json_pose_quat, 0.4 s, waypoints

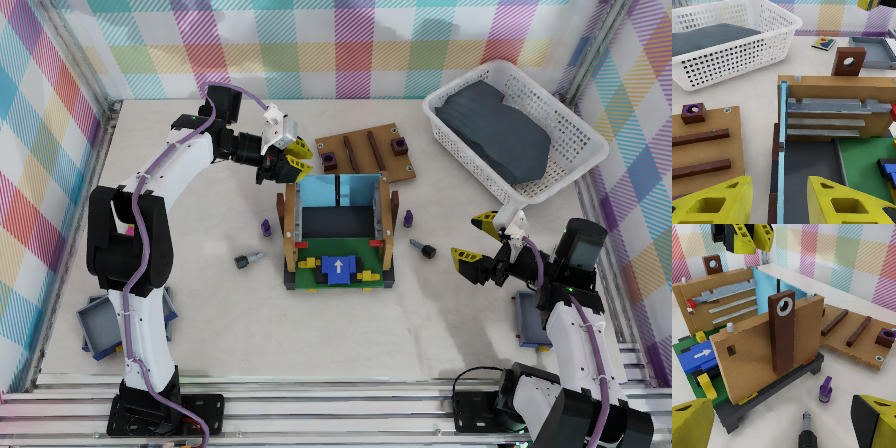R 259 -228 190, 59 78 -21, 80 -60 0, 68. L 421 54 198, 1 -93 -37, -100 -1 1, 27. Camera -159 -6 967, 50 1 -87, -1 -100 -1
{"right": {"position": [0.259, -0.228, 0.190], "rotation": [0.280, -0.695, -0.349, -0.563], "gripper": 0.068}, "left": {"position": [0.421, 0.054, 0.198], "rotation": [0.400, 0.591, -0.579, 0.396], "gripper": 0.027}}

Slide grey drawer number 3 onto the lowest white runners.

{"right": {"rotation": [0.279, -0.694, -0.350, -0.564], "gripper": 0.069}, "left": {"position": [0.409, 0.069, 0.223], "rotation": [0.373, 0.611, -0.575, 0.395], "gripper": 0.028}}
